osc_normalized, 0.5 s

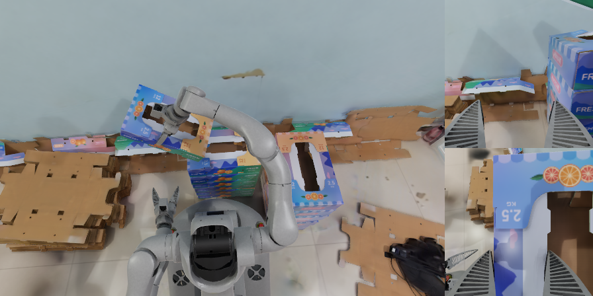R 514 219 790, 16 49 -86, 97 -24 5, 92. L 355 254 497, 92 9 -39, 5 -99 -11, 118. Camera -142 -30 1746, 50 -2 -86, -7 -100 -1

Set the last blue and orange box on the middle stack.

[-0.054, -0.345, -0.112, -0.166, 0.053, 0.099, -0.42, -0.015, -0.013, 0.040, -0.043, -0.012, -0.028, -1.00]
